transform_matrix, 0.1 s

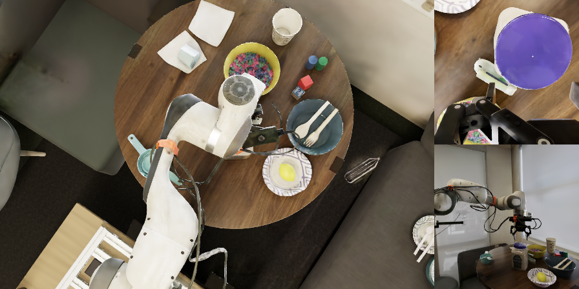R 582 67 183, 0 -2 -100, -73 68 -1, 88. Camera 346 -30 1481, 12 8 -99, 55 -83 0
matrix: -0.682 -0.731 -0.002 0.582 -0.731 0.682 -0.016 0.067 0.013 -0.009 -1.000 0.183; gripper: 0.088

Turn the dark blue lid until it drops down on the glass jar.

matrix: -0.680 -0.733 -0.003 0.582 -0.733 0.680 -0.007 0.070 0.007 -0.002 -1.000 0.182
